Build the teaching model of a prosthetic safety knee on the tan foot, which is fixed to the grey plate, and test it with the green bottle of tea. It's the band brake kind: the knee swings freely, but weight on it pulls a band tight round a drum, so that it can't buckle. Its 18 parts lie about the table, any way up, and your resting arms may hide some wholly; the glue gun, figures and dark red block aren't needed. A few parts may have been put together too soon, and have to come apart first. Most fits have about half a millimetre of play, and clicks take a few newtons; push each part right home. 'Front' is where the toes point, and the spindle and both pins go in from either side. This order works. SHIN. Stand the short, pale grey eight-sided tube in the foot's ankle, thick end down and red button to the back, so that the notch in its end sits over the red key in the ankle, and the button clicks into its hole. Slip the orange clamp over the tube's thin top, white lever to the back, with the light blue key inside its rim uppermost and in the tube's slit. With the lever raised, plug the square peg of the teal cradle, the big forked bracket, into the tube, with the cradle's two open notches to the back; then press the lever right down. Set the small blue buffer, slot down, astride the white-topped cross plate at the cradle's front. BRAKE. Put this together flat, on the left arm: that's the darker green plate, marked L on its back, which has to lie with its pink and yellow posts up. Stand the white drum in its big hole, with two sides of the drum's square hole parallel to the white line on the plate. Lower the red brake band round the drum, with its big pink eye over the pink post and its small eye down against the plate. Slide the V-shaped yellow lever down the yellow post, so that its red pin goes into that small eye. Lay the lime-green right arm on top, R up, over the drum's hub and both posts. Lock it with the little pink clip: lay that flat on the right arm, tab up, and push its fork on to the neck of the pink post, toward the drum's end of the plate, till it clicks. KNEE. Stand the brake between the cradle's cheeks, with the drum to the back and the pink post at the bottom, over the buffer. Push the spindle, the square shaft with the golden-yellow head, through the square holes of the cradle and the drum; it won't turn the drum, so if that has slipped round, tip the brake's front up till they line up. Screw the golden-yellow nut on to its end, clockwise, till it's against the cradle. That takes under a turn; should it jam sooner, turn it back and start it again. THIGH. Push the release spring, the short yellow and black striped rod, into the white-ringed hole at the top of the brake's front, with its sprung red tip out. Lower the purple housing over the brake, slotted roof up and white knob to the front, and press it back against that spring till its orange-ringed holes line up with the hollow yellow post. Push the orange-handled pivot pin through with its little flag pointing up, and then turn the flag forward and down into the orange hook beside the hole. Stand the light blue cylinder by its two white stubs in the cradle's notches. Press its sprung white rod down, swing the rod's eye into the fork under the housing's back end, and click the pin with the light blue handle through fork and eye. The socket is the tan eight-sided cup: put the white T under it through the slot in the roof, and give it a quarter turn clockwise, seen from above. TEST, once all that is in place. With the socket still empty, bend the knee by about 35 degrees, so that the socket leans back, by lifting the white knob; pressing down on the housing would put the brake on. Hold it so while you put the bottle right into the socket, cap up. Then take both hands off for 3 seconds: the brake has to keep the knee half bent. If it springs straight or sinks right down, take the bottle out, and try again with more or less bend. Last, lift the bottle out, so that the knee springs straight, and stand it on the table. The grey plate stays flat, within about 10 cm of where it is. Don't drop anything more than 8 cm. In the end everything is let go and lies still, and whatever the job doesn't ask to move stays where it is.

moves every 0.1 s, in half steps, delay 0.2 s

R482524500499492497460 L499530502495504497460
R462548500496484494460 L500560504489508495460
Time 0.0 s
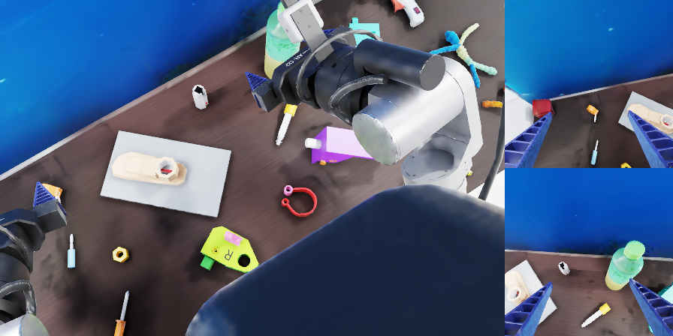C573 R508667348447558561576501565103e572661263 L415665290466556575592504539104e462662193

R462552500495484493460e529492532 L499566502489506495460e466490468
R462550502495486496475e538488540 L499564502489506495460e456486466
R460556501496484494487 L502572501487510496462
R461552497495484493500 L501566503489508495477
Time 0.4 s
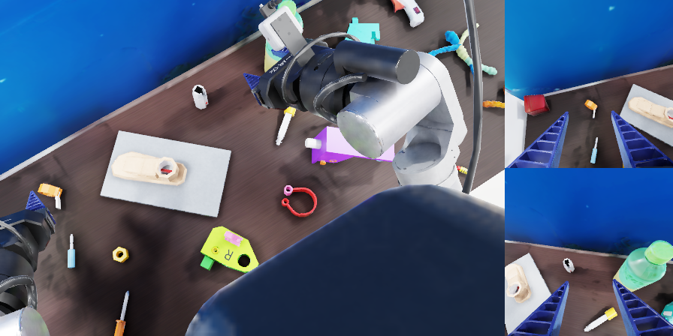C573 R503673348444561556571501571060e574660266 L415673291470561574593503536059e459661190

R462550502496484494500e510488540 L501566503489508495492
R457554502496482494500e512484545 L501570503487508494500e470490492
R464552501496484494500 L501562503489508495500e469488496
R462548500496486494500 L500560504490508497500
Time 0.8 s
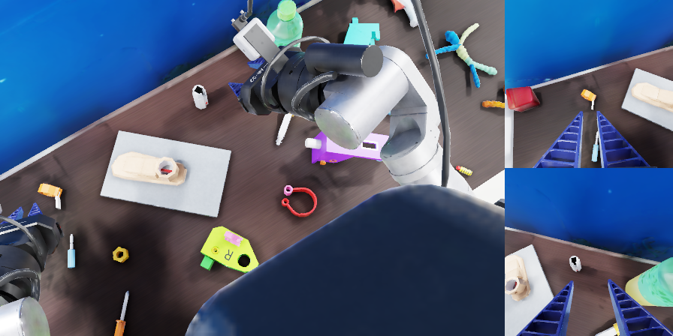C573 R494685348440565546561500579048e577658273 L415688291477568570596502529021e454659188

R465548503496486494500 L501560507491508496500
R466542501495488496500e491488533 L502554505491506496500
R479528501497492496500e499488526 L498536504495504497500
R485524504 L499528506
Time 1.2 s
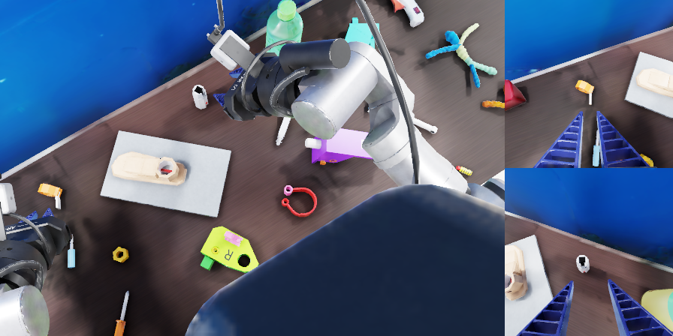C573 R486695348438569538552500585048e575656279 L415700292483574566597501524021e450658188

R485522504500496500500 L498524508496502498500
R484520501498496499500 L501524507e489496508
R487516500 L503518508
R487512500 L500516504
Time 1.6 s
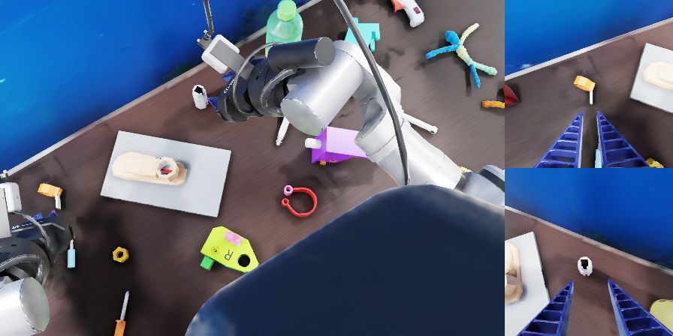C573 R484700349438570535549500587048e574655282 L414706293485575564597500522021e449658190

R489512499500498500500e502492514 L499512506498502499500
R490510502e503492517 L502512505
R494510504501498498500 L502512505
R493510501 L500512504
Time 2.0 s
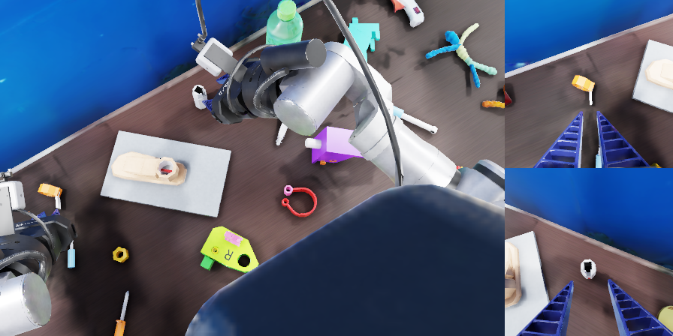C573 R481703349438570534548500588048e573654284 L414709294486576563598500522021e448657191

R493506501498498499500 L502508505
R494504499 L505502504
R496500498 L503500504
hold
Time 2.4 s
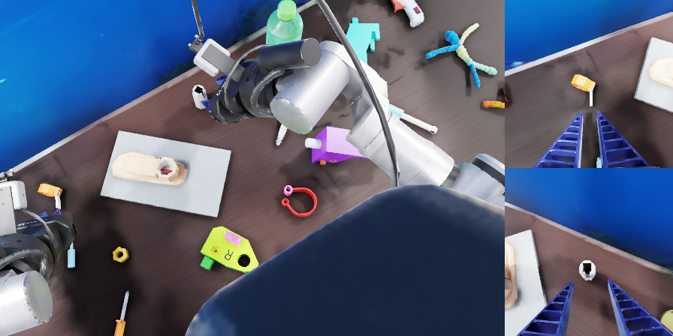C573 R480704350438571534548500588048e572654285 L414711294486576563598500522021e448657191

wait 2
R491510500500496500500
R483518503
R482520505502496501500
R488510503
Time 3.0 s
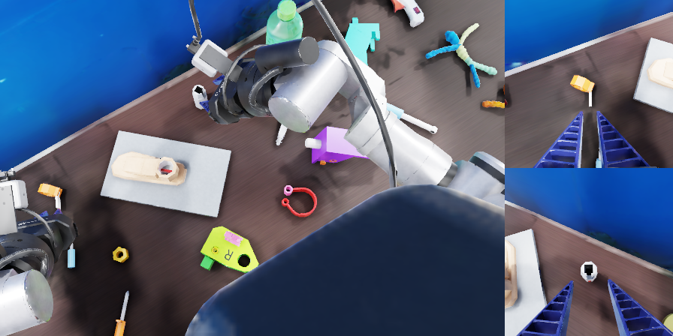C573 R479706350438571532546500589048e572653286 L414711294486576563598500521021e448658192

R492508503
R488508506
R491510505
R491508505e498492513
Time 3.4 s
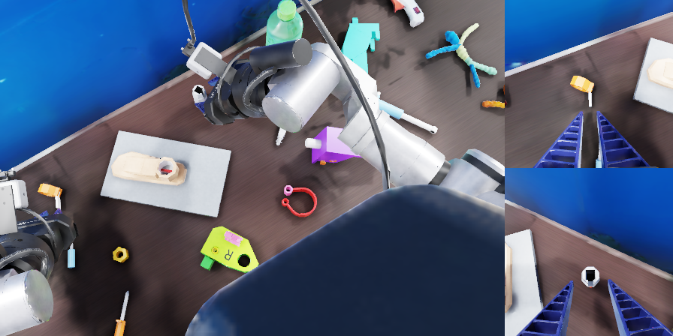C573 R477708351437571532545499589048e570653287 L414711295486576563598500521021e448658192

R491508505e498492514
R494508508
R496506505
R496502503500500500460
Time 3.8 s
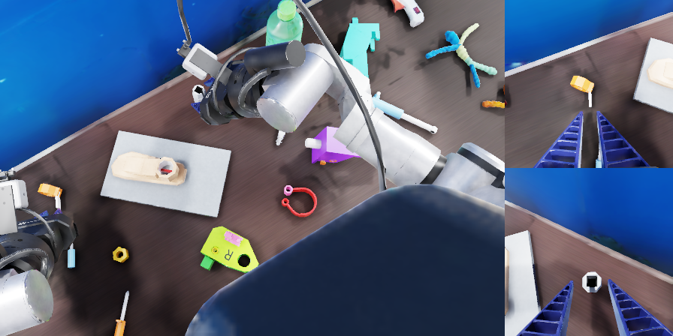C573 R475710351437571532545499589048e568652288 L414711295486576563598500521021e448658192

R497500501499500502460
R497500501499500502466
R499500502500502500476
R501500503500502500476
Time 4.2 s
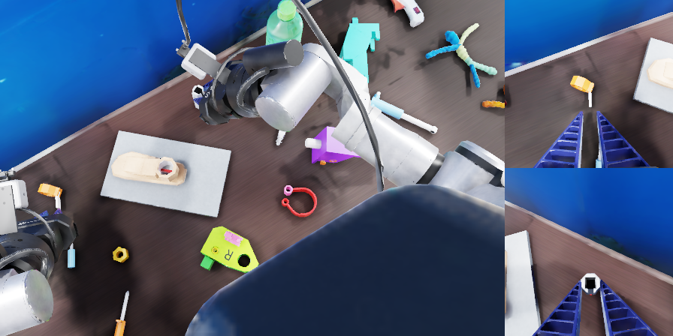C573 R474711351437571532545500590025e568652289 L414711295486576563598500521021e448658192

R500500500500500500476
hold
hold
hold
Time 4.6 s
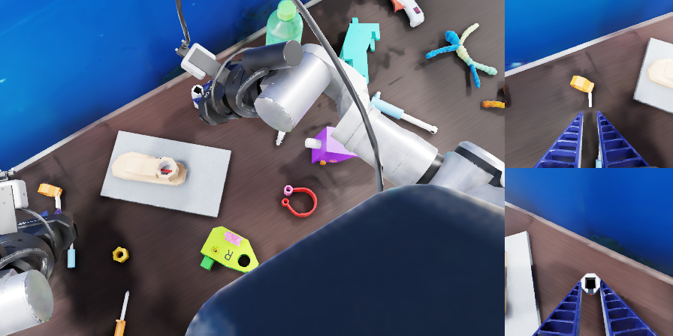C573 R474711351437571532545500589025e568652289 L414711295486576563598500521021e448658192

hold
R499478497
R498458495
R490450480502494501490
R484456459502488501490
R478468440500486500490
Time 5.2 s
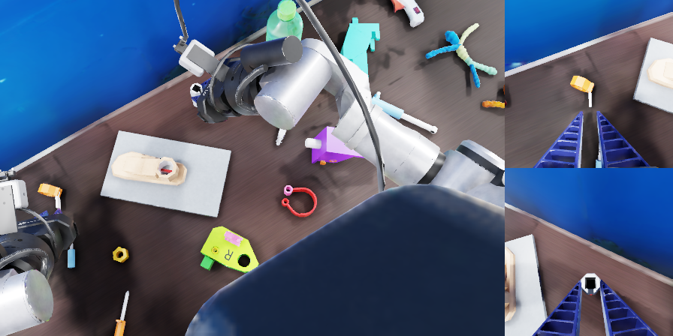C573 R474706350437571531544500590025e568652289 L414711295486576563598500521021e448658192

R475478432500484500490
R477482438500486500490
R476482435500486500490
R475482432500484500490
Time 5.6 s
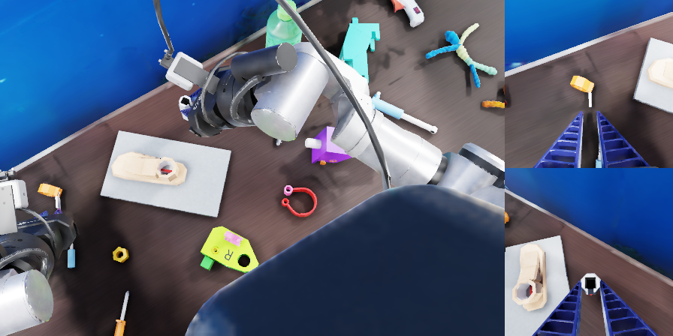C573 R470699339434571525536500593025e569652288 L414711295486576563598500521021e448658192

R476482435499484502490
R478486443499486502490
R480490448500488500490
R483494456500490500490
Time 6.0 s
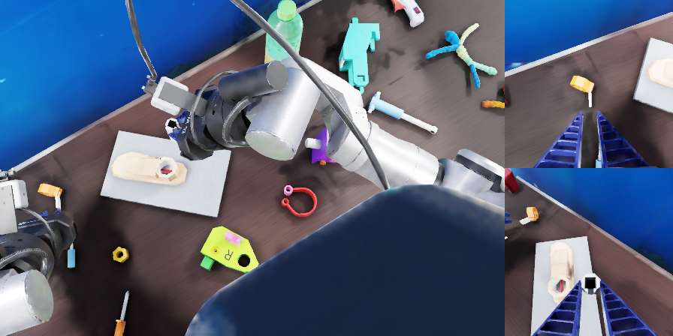C573 R466696327432571518526500597025e569653286 L414711295486576563598500521021e448658192

R486494464502492501490e504496506
R490496475e505494509
R493500483502496501490
R493506488
